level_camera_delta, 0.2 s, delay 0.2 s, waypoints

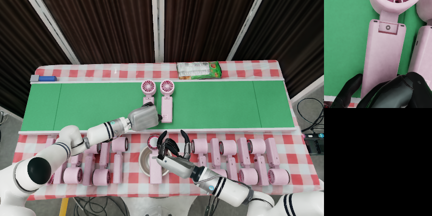R 36 645 173, 11 36 92, -97 24 2, 44, tips -30 95 116, -47 129 134, -42 84 79, -49 82 58, -69 84 49. L -57 814 288, 5 97 25, 99 -9 14, 46, tips 17 93 119, 37 130 140, 40 86 94, 46 86 65, 62 90 52. Camera 889, 0 93 37, 100 0 0

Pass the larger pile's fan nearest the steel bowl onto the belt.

R500500499499500499507t500501499i500499500 L503507497499500499512t501498502i500502500
